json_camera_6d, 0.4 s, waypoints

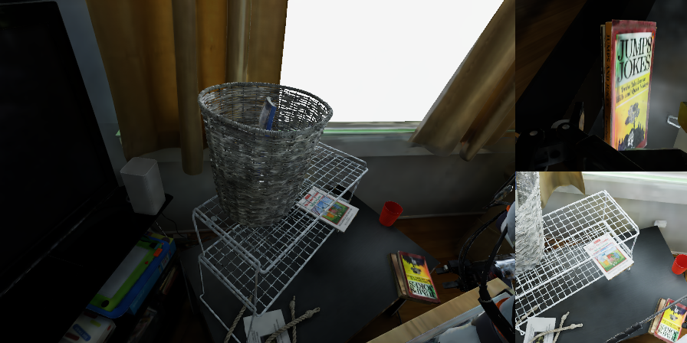R 651 386 893, -80 37 47, -56 -73 -39, 88. Camera 869, 6 -79 -61
{"arm": {"position": [0.651, 0.386, 0.893], "rotation": [-0.198, 0.575, -0.794, -0.560, -0.731, -0.390], "gripper": 0.088}}

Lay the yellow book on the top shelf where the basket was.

{"arm": {"position": [0.631, 0.409, 0.910], "rotation": [-0.214, 0.583, -0.783, -0.465, -0.766, -0.443], "gripper": 0.084}}
